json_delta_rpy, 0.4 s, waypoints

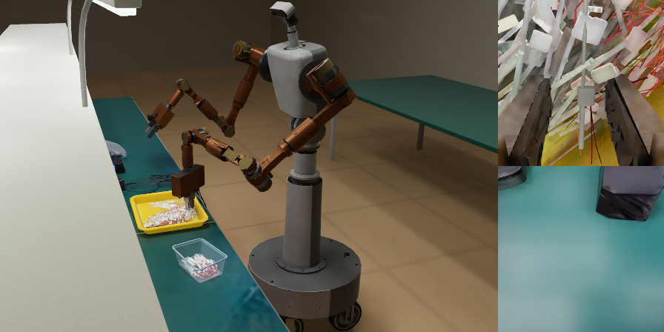R 642 -417 194, 66 3 -75, 3 -100 -2, 84. L 580 126 36, 0 0 -100, -77 -63 0, 19. Base. Camera 990 1944 879, -32 -88 -34, -94 34 0

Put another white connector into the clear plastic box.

{"right": {"position": {"x": -0.1, "y": -0.1, "z": 0.0}, "rotation": {"roll": 0.0, "pitch": 0.0, "yaw": -0.1}}, "left": {"position": {"x": 0.1, "y": -0.7, "z": -0.2}, "rotation": {"roll": -0.1, "pitch": 0.0, "yaw": 0.0}, "grip": 0.19}, "base": {"forward": 0.0, "left": 0.0, "turn_left": 0.1}}
